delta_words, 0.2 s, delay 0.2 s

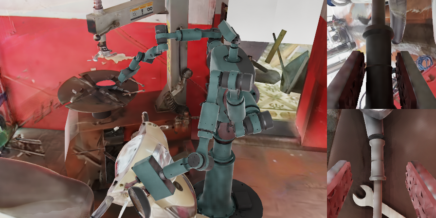R -269 1248 2145, -43 85 31, 57 0 82, 36. L -117 989 939, -79 60 12, 55 79 -28, 20. Camera 1334, 0 56 83, 100 0 0

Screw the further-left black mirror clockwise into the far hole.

R right 0 close 1 L left 2 up 1 away 1 tipnear 1 cw 3 tipleft 2 close 20
